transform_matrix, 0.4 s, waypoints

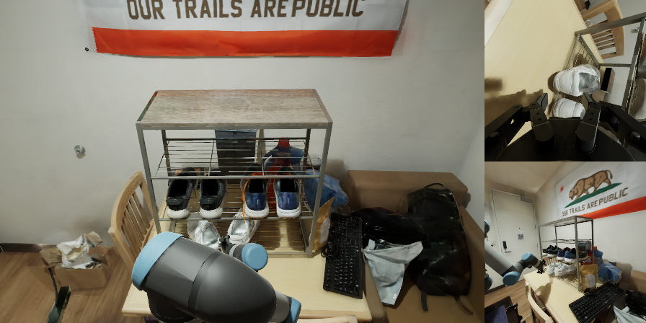R 532 41 154, 64 35 -68, 60 32 73, 60. Camera -298 -15 1090, 84 -1 -54, -1 -100 0
matrix: -0.479 0.601 0.639 0.532 0.878 0.323 0.354 0.041 0.006 0.731 -0.683 0.154; gripper: 0.060

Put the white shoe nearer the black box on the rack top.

matrix: -0.479 0.603 0.638 0.592 0.878 0.323 0.354 0.072 0.007 0.730 -0.684 0.117
